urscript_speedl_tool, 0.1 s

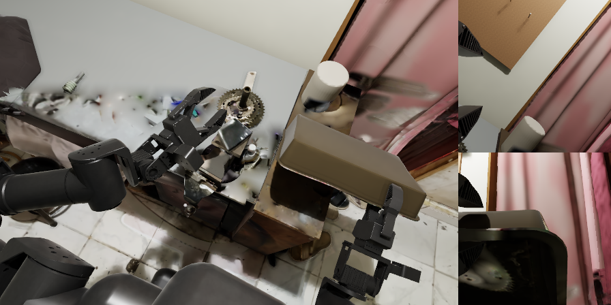R 452 614 190, 40 -26 88, 4 96 26, 41. L 19 557 387, 67 -4 74, 48 79 -39, 61. Camera 826, 8 91 41, 100 -9 0

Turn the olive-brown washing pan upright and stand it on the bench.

speedl(in_tool([-0.006, -0.050, 0.159, 0.25, -0.03, 0.03]), a=5) # right
rq_move(197) # right
speedl(in_tool([0.153, 0.096, 0.066, 0.04, 0.21, 0.41]), a=5) # left
rq_move(90) # left
